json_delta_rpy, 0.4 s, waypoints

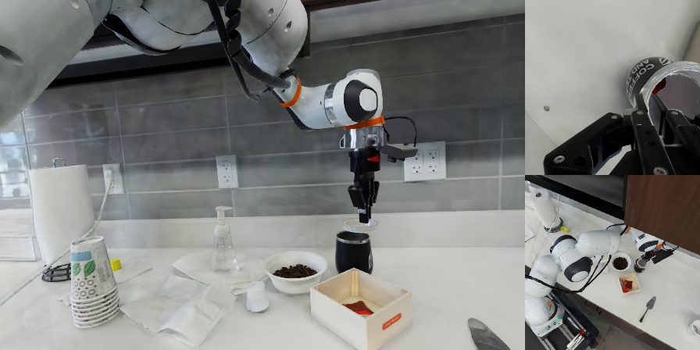R 683 -213 153, -3 0 -100, -97 26 3, 8. Camera -15 -303 346, 88 46 -11, 45 -89 -7

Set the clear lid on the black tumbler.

{"arm": {"position": {"x": 2.3, "y": 16.3, "z": -5.3}, "rotation": {"roll": 0.0, "pitch": -1.7, "yaw": -0.3}, "grip": 0.00}}
